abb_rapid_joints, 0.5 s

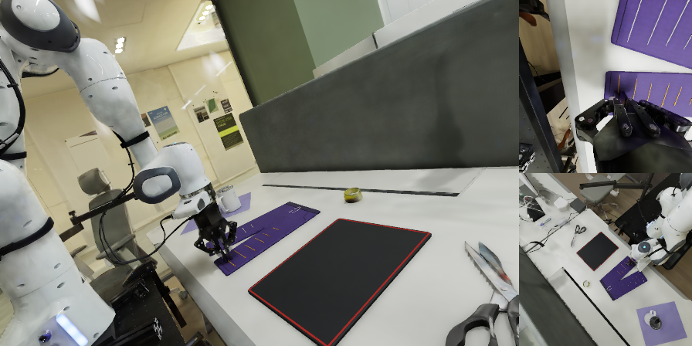R joints 11 21 1 -158 31 179 73, 357 28 19, 0 0 -100, 100 -5 0, 12. Camera 167 -677 353, 48 86 -20, 77 -52 -37
MoveAbsJ [11.3,21.4,0.8,-157.9,31.0,178.8,73.2], vmax, fine, tool0;
g_MoveTo 11.6;

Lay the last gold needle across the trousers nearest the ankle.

MoveAbsJ [22.3,13.6,-11.0,-159.3,24.0,171.8,74.6], vmax, fine, tool0;
g_MoveTo 50.1;
